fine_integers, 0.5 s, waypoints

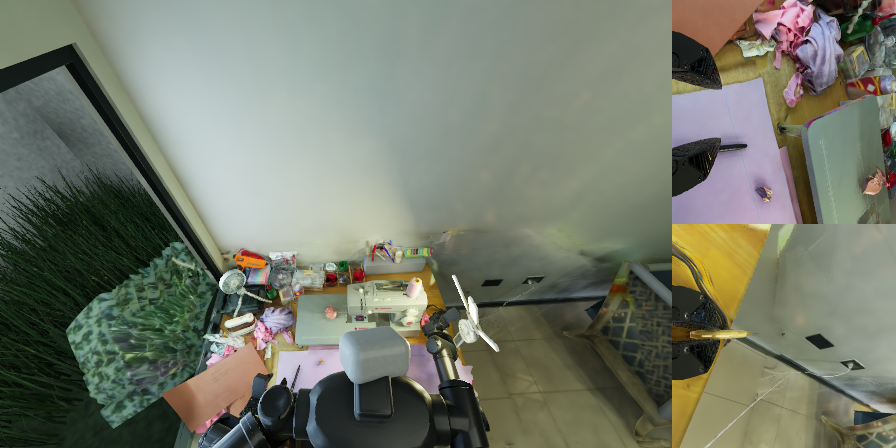R 503 -468 14, 53 -55 -64, -82 -54 -21, 7. L 167 349 101, 70 -16 -69, -22 -97 -1, 50. Camera -86 61 1338, 68 4 -73, 4 -100 -2
50278,-46818,1360,22809,-13744,12020,707,16743,34888,10133,28011,-3218,11907,4958

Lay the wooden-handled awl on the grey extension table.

49975,-45991,4318,22818,-13101,12119,0,16741,34890,10132,28023,-3214,11901,5042
